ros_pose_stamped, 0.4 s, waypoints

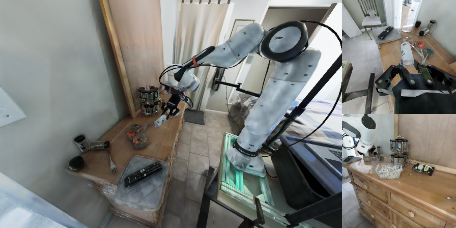R 523 110 416, 14 76 -64, 99 -11 8, 40. Camera 234 598 801, 38 -75 -54, -88 -47 4
pose: {position: {x: 0.5230, y: 0.1100, z: 0.4159}, orientation: {x: -0.663, y: -0.616, z: -0.341, w: 0.255}}
gripper: {position: 0.0402}

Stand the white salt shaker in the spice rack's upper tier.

pose: {position: {x: 0.5464, y: 0.0675, z: 0.4886}, orientation: {x: -0.608, y: -0.729, z: -0.277, w: 0.149}}
gripper: {position: 0.0001}
